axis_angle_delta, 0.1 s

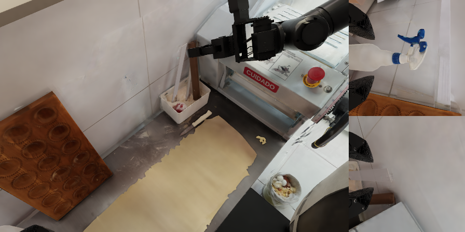R 604 -143 297, 80 3 -61, -15 -95 -25, 49. L 500 562 226, 83 48 -27, 50 -86 0, 69. Camera 241 324 804, 38 -39 -84, -71 -71 1

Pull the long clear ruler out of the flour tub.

right position: 1.7 0.0 -1.2; rotation: -0.40 -0.33 0.85 0.1; gripper: 4.8
left position: 0.0 0.0 0.0; gripper: 7.0
